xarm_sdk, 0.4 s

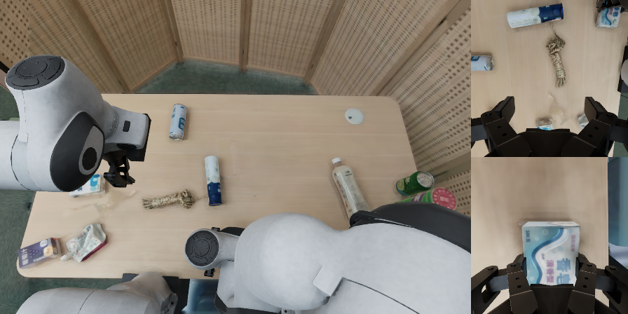R 142 56 27, 0 0 -100, -100 7 0, 51. L 328 249 317, -1 -1 -100, -100 -3 1, 85. Camera 127 -13 906, 36 2 -93, 6 -100 0
right.set_servo_cartesian([141.8, 56.0, 26.8, 179.8, -0.1, -93.9])
right.set_gripper_position(509)
left.set_servo_cartesian([327.7, 248.8, 316.6, 179.4, -0.6, -88.3])
left.set_gripper_position(850)

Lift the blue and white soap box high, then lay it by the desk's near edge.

right.set_servo_cartesian([142.1, 55.6, 26.7, 179.8, -0.1, -93.9])
right.set_gripper_position(849)
